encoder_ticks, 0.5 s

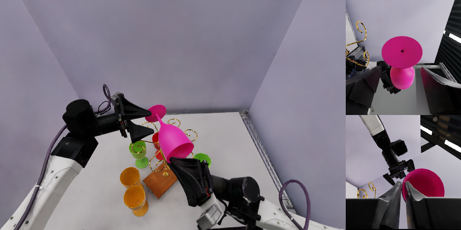R joints 56 54 37 49 -24 -64, 147 -3 433, 8 88 46, 17 -47 87, 6. L joints -14 75 80 -4 58 -91, 279 67 461, 31 -95 0, 1 0 100, 79. Camera -51 6 831, 69 -3 -72, -5 -100 0
2680,2667,2466,2601,1771,1322,6,1891,2904,2954,2002,2713,1015,79

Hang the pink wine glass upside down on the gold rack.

2671,2663,2466,2593,1778,1320,0,1890,2903,2946,2016,2706,1014,79
